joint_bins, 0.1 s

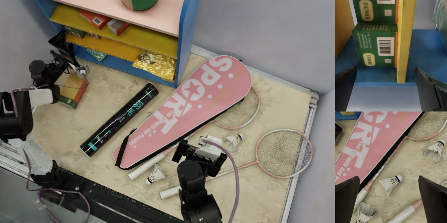R joints 41 62 60 -31 29 23, 285 -149 249, 86 11 -50, 8 -99 -8, 86. L joints 25 118 53 64 34 90, 513 487 162, 99 -13 0, 0 0 -100, 86. Camera 135 -106 1047, 27 11 -95, 39 -92 0

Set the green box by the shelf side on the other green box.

128 128 128 128 128 128 255 128 129 130 127 129 128 255
